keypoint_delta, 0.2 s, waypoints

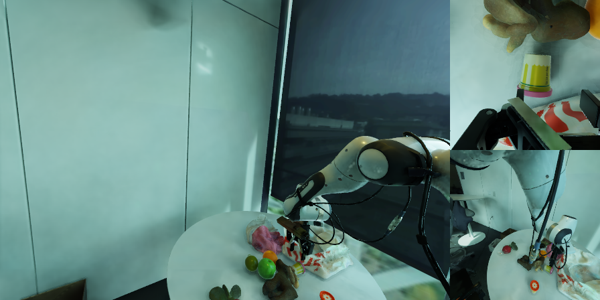R 390 593 786, 0 100 -2, -45 2 89, 64. Camera 684, 1 14 99, 100 -7 0

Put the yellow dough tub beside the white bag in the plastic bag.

R498501480496502498502500511
